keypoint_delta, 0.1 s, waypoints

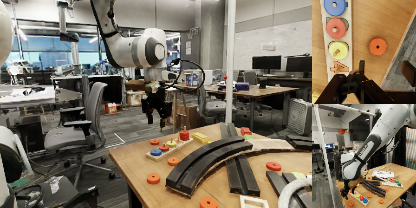R -5 229 703, -2 100 -1, -74 -1 67, 57. Camera 305, -1 21 98, 100 2 0

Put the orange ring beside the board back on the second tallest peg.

R489518489507498496503501505
